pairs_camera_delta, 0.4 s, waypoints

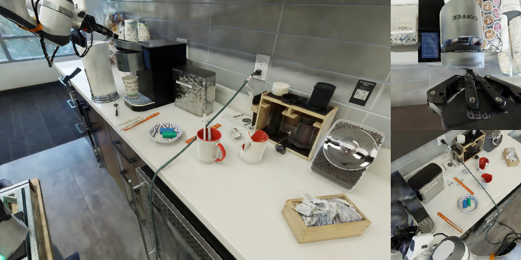R -395 -465 975, 60 4 80, -71 -43 55, 0. Camera 515, 1 -84 -54

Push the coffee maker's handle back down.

position x=-8 y=+2 z=-9 rotation rx=-0.5 ry=+0.2 rz=+0.2 grip=-1
